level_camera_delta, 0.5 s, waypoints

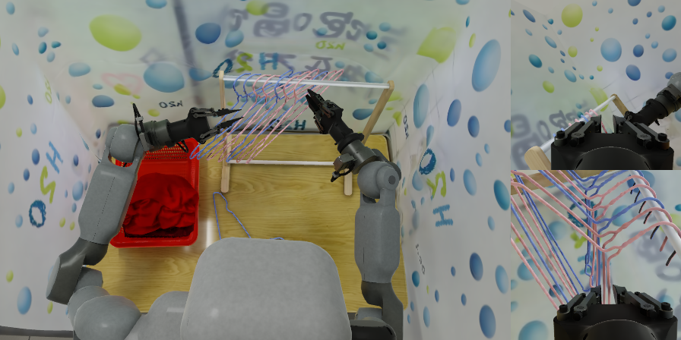R 147 1012 641, -53 5 85, 22 -96 19, 20. L -43 921 525, 96 -15 22, 27 55 -79, 19. Camera 1352, 0 93 38, 100 0 0

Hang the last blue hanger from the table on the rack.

R521490454498500504501 L539514491498515518501
